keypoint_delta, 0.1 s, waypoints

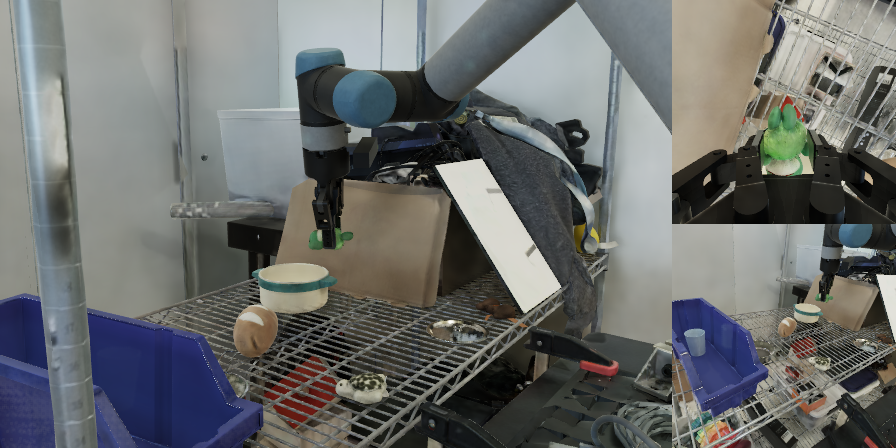R -7 229 1029, 6 98 19, -20 20 -96, 36. Camera 368, 0 20 98, 100 0 0

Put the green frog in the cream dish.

R427527534509497490518488562
